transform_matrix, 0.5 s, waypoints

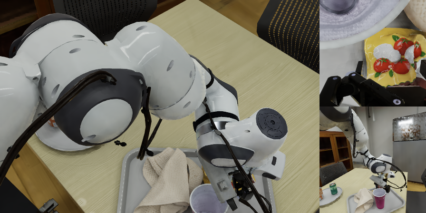R 583 -197 32, 7 20 -98, 41 89 21, 86. Camera 53 -414 977, 49 42 -76, 65 -76 0
matrix: -0.911 0.406 0.068 0.583 0.411 0.888 0.204 -0.197 0.023 0.214 -0.977 0.032; gripper: 0.086

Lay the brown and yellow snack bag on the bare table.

matrix: -0.910 0.406 0.085 0.586 0.415 0.891 0.184 -0.201 -0.001 0.203 -0.979 0.021
